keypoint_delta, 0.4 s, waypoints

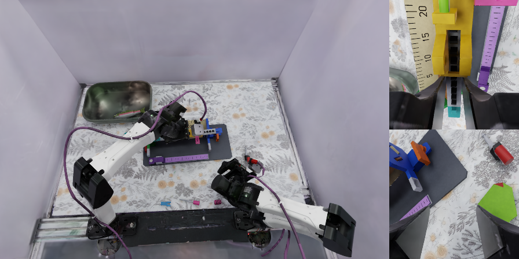R 163 868 293, 18 46 87, 78 47 -41, 68. L -79 795 406, 31 90 30, 13 27 -95, 22. Camera 966, 1 88 48, 100 -1 0

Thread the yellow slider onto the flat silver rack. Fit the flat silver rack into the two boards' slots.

R504512498498494503506498501 L485573516509497475516516435
